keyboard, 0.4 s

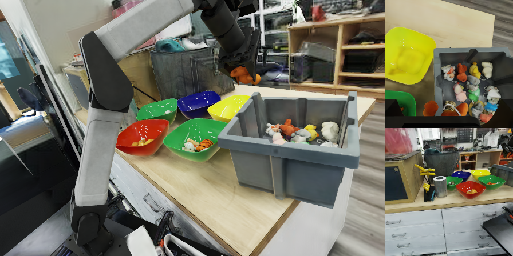R 104 179 556, 42 79 44, 80 -10 -59, 45. Camera 437, -11 46 88, 98 22 0

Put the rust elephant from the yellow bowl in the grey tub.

> d36 f29 s31 q2 x5
